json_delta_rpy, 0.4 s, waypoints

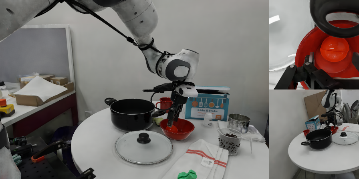R 678 -66 68, -6 17 -98, 97 22 -2, 71. Camera 13 -484 440, 68 69 -26, 71 -70 0

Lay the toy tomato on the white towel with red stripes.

{"arm": {"position": {"x": 8.6, "y": 2.7, "z": -33.2}, "rotation": {"roll": -0.7, "pitch": -1.6, "yaw": -0.1}}}
